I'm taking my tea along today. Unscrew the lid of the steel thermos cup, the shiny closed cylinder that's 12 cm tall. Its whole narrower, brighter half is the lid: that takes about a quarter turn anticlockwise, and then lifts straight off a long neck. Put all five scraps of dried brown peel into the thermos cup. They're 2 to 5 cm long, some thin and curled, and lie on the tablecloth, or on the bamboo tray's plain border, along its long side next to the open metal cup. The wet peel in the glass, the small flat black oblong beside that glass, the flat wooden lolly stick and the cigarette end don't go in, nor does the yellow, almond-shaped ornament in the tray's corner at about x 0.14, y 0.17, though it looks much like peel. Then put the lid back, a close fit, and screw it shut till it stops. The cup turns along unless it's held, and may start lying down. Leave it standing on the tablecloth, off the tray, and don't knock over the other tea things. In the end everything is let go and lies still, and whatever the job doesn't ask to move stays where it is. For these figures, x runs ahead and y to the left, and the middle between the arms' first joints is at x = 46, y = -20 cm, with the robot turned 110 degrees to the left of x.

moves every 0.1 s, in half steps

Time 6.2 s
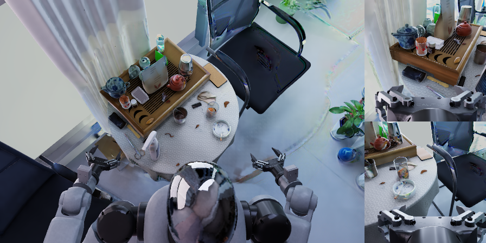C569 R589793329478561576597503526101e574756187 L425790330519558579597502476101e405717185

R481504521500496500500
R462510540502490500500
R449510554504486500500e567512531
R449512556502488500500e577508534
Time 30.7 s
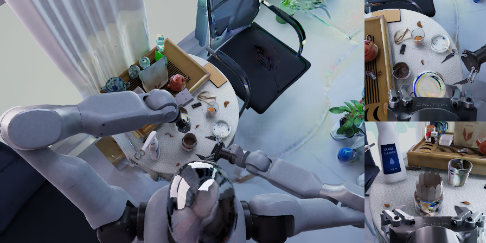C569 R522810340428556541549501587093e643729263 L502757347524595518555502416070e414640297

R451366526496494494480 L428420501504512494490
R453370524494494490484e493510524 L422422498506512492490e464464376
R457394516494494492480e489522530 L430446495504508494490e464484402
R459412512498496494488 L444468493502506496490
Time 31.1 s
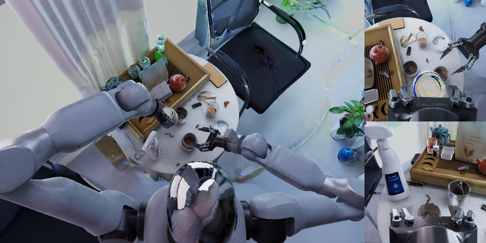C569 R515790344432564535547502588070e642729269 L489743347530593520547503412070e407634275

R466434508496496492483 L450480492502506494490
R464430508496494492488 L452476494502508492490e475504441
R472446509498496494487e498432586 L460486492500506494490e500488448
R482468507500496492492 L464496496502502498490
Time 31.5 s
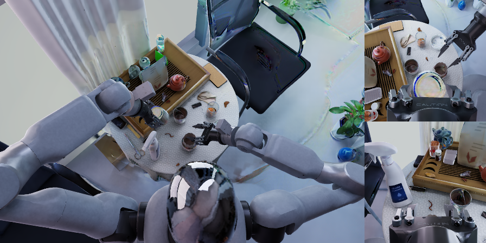C569 R510781345436570531546503589053e640724282 L480739346535591520543503410070e402635265

R482480501498496492490 L470500495502502498490
R480480501498498492493e487438563 L472500493500504496490e507490470
R476476505497498488485 L462498492500506494490e510488462
R470472505495496486488 L446498494502506494490
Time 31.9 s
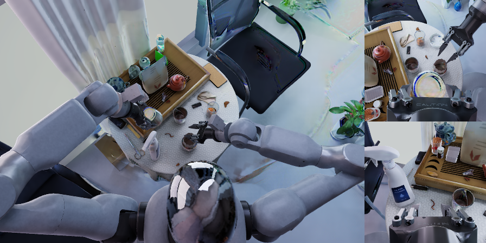C569 R506778345441576527546504589040e636710296 L473738344539590519539503408070e401635259

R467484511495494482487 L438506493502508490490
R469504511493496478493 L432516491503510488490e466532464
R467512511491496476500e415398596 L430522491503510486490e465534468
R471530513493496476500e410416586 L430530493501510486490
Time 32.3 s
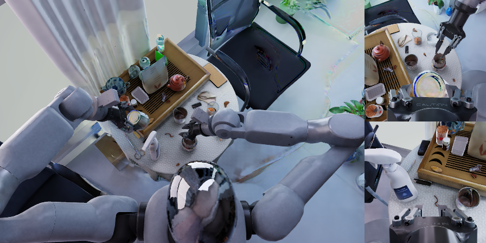C569 R500780346453586520544503590030e622693315 L460742342548586517530502405070e393642252

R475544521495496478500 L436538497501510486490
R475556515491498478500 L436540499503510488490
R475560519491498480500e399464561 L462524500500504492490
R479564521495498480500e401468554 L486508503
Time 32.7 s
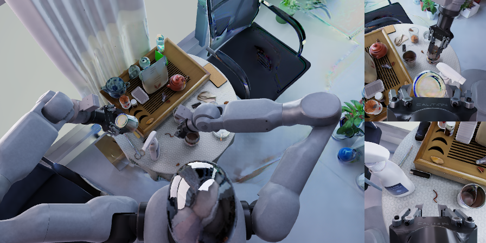C569 R495793349467593514543502590030e604685328 L451748341555582515525501403070e387650251

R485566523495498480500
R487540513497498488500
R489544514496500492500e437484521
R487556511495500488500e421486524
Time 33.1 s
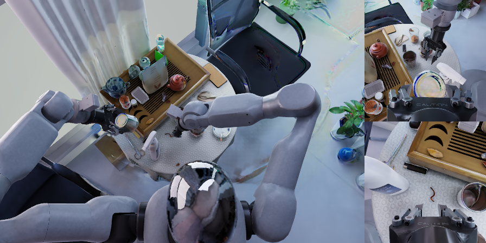C569 R494803352476596511542500591030e589684334 L451748342555582515525501403070e387650251

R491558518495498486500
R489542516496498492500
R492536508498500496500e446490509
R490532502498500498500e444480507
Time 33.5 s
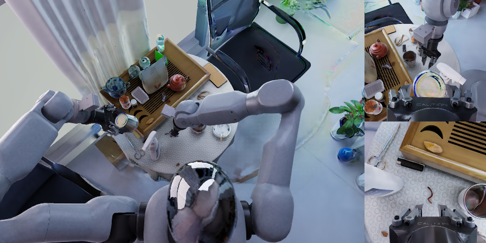C569 R492813354482598508542500591030e578684338 L451748342555582515525501403070e387650251

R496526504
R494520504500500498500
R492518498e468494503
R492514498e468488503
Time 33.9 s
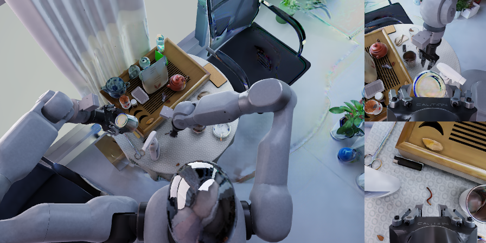C569 R492817355483598508542500591030e572683339 L451748342555582515525501403070e387650251

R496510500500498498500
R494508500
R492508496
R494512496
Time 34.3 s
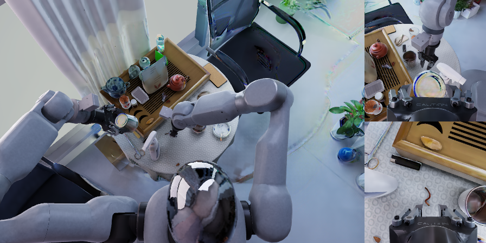C569 R492819356484598509541499591030e569683339 L451748342555582515525501403070e387650251

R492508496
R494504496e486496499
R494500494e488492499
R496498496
